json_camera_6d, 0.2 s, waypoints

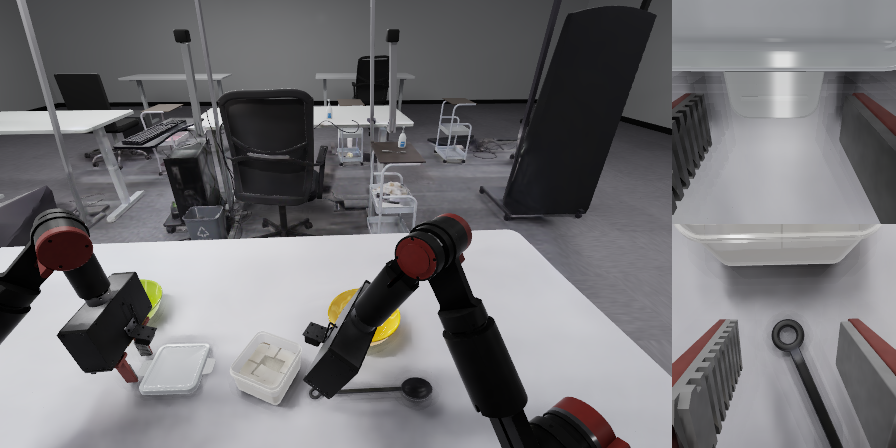R -27 236 521, -40 69 61, 40 -46 79, 36. L -368 258 593, 7 86 50, 4 50 -87, 47. Base. Camera 541, 0 -86 -50
{"right": {"position": [-0.027, 0.236, 0.521], "rotation": [-0.825, -0.557, 0.093, 0.401, -0.462, 0.791], "gripper": 0.036}, "left": {"position": [-0.368, 0.258, 0.593], "rotation": [0.997, -0.081, -0.003, 0.037, 0.496, -0.867], "gripper": 0.047}, "base": [0.000, 0.000, 0.000]}

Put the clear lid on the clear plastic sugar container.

{"right": {"position": [-0.027, 0.236, 0.521], "rotation": [-0.825, -0.557, 0.093, 0.401, -0.462, 0.791], "gripper": 0.036}, "left": {"position": [-0.367, 0.259, 0.594], "rotation": [0.997, -0.082, -0.005, 0.036, 0.496, -0.867], "gripper": 0.048}, "base": [0.000, 0.000, 0.000]}
